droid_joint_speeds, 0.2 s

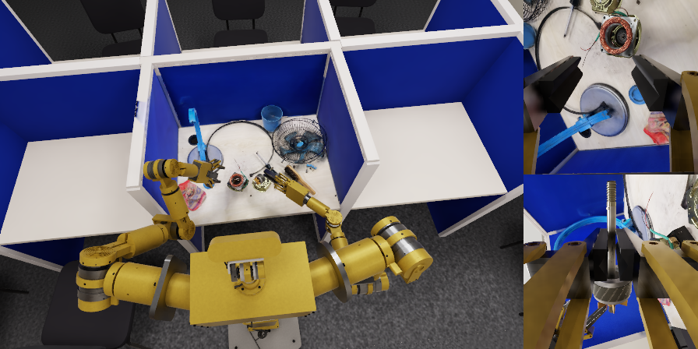R joints -110 95 103 -103 86 42 11, 494 -98 161, 71 69 -13, -26 9 -96, 7. L joints -124 -107 -99 117 9 -124 -68, 477 115 229, 37 -31 -88, -79 39 -47, 52. Camera -176 -34 1444, 46 -3 -89, -10 -100 -2

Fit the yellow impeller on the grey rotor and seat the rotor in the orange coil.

[0.01, -0.13, -0.23, 0.01, 0.38, -0.13, -1.55, 1.00, 0.00, 0.00, 0.00, 0.00, 0.00, 0.00, 0.00, 0.43]
